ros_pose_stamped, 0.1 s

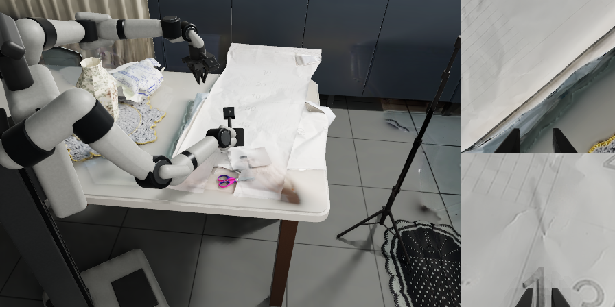R 583 40 25, 35 68 -65, 89 -45 1, 9. L 541 173 217, 0 -14 -99, -100 -7 1, 17. Camera 23 -939 985, 37 64 -68, 87 -50 0
right_pose: {position: {x: 0.5830, y: 0.0398, z: 0.0248}, orientation: {x: -0.772, y: -0.476, z: -0.360, w: 0.218}}
right_gripper: {position: 0.0088}
left_pose: {position: {x: 0.5407, y: 0.1732, z: 0.2173}, orientation: {x: 0.728, y: -0.682, z: 0.049, w: 0.053}}
left_gripper: {position: 0.0167}

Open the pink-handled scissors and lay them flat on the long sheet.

right_pose: {position: {x: 0.5782, y: 0.0355, z: 0.0517}, orientation: {x: -0.771, y: -0.479, z: -0.357, w: 0.219}}
right_gripper: {position: 0.0083}
left_pose: {position: {x: 0.5397, y: 0.1726, z: 0.2168}, orientation: {x: 0.730, y: -0.679, z: 0.052, w: 0.053}}
left_gripper: {position: 0.0178}
